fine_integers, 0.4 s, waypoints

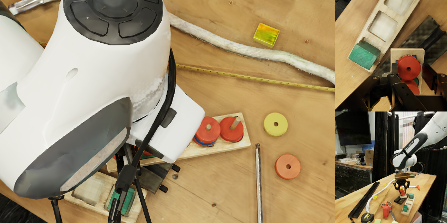R 514 -7 56, -13 -1 -99, 62 78 -9, 35. Camera 461 -134 677, 20 17 -96, 64 -76 0
51447,-687,5608,-9942,-28524,756,3545

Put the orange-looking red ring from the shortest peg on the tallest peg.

52597,-888,10186,-9932,-28490,762,2253
